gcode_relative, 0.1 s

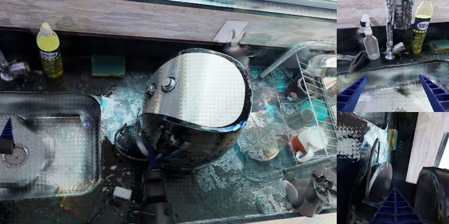R 345 -194 90, 97 5 -24, 23 10 97, 0. L 438 214 103, 95 -15 -28, -16 -99 1, 103. Camera 146 -19 866, 36 -28 -89, -11 -96 26

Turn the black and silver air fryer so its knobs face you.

T1 G91 G1 X-0.7 Y-4.5 Z-0.7 A-0.2 B0.0 C0.0 S0.0
